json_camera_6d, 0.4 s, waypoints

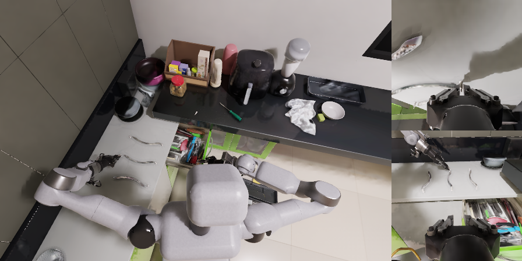R 9 194 1232, -80 9 59, 28 -81 51, 23. L -480 161 1363, 36 -21 91, -87 -43 24, 8. Camera 1268, 2 -52 -85
{"right": {"position": [0.009, 0.194, 1.232], "rotation": [-0.526, -0.572, -0.629, 0.279, -0.815, 0.508], "gripper": 0.023}, "left": {"position": [-0.480, 0.161, 1.363], "rotation": [-0.338, 0.878, 0.339, -0.870, -0.429, 0.243], "gripper": 0.008}}

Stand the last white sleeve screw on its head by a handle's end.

{"right": {"position": [0.009, 0.194, 1.232], "rotation": [-0.527, -0.572, -0.629, 0.278, -0.815, 0.509], "gripper": 0.024}, "left": {"position": [-0.482, 0.157, 1.362], "rotation": [-0.335, 0.875, 0.350, -0.870, -0.429, 0.241], "gripper": 0.017}}
